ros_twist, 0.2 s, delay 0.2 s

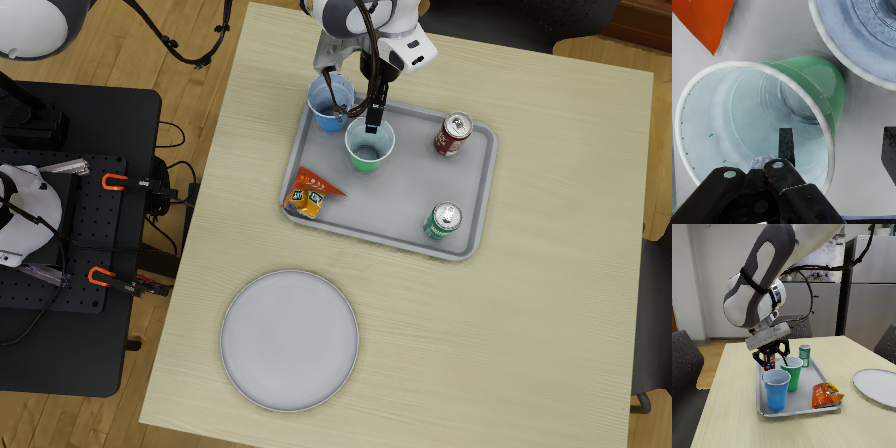R 625 233 109, -3 -37 -93, 6 93 -37, 50. Camera 575 -156 985, -1 20 -98, 100 7 1

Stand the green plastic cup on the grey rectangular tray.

twist: {linear: {x: -0.001, y: 0.002, z: -0.001}, angular: {x: 0.00, y: 0.03, z: -0.02}}
gripper: {position: 0.007}
